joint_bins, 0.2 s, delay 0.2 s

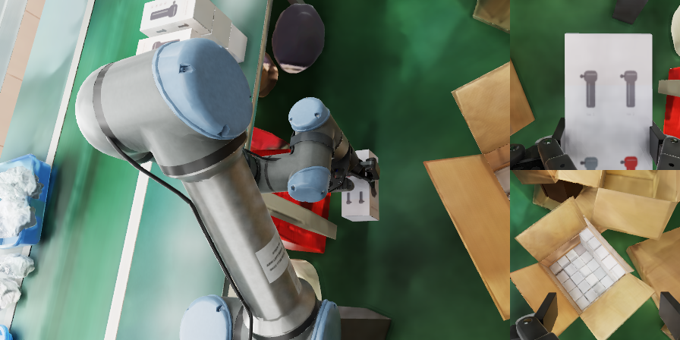R joints -72 -53 -113 -78 82 14, 368 -309 1148, 46 0 -89, 2 -100 1, 88. L joints -70 -130 -136 -16 90 180, 365 245 556, -20 -7 -98, -33 94 0, 68. Camera 205 -175 1584, 10 57 -81, 34 -79 -51

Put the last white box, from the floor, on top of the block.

128 128 128 128 128 128 255 128 157 132 95 128 128 197
